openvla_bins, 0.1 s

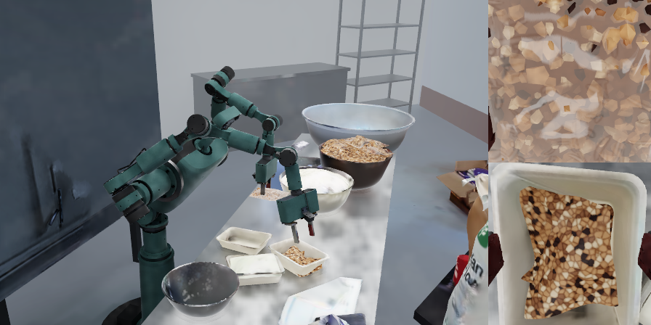R 201 245 1520, 19 97 12, -77 22 -60, 65. L 86 121 1833, -3 95 31, 36 -28 89, 60. Base. Camera 876, 0 -94 -34

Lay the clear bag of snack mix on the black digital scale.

128 128 128 128 128 128 188 132 107 132 125 128 130 57 128 128 128
